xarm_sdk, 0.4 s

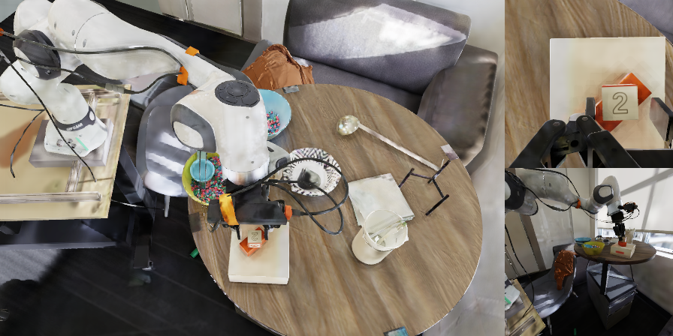R 594 -525 112, 7 -31 -95, -99 7 -10, 55. Camera 584 -793 840, 2 51 -86, 100 -3 0
arm.set_servo_cartesian([593.8, -524.6, 112.1, -174.2, -17.7, -96.0])
arm.set_gripper_position(530)

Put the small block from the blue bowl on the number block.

arm.set_servo_cartesian([593.5, -468.8, 148.1, -175.0, -11.3, -96.7])
arm.set_gripper_position(534)
